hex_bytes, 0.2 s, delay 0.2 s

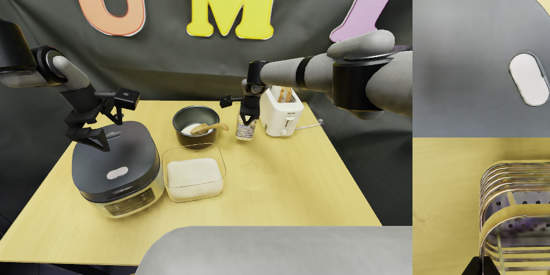R 157 480 543, 0 100 1, 18 -1 98, 2. L -234 320 322, 17 99 1, -1 1 -100, 89. Base. Camera 623, 0 72 69, 100 0 0

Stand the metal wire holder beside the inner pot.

81F7C68E682E80B7F5FFF800800800800800800000800800800
